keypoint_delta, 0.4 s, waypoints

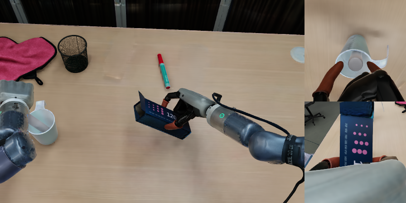R 56 743 419, -86 45 -23, -15 20 97, 52, tips -7 92 124, -17 135 144, -21 86 87, -36 86 75, -51 88 65. L -317 725 414, 13 99 0, -12 1 99, 39, tips 27 89 118, 47 123 137, 40 78 83, 51 81 67, 66 79 55. Camera 861, 2 84 54, 100 -2 0

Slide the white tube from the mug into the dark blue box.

R500500500499501504501499496t500500500i500500500 L501509500507500461498501538t498504495i499492498
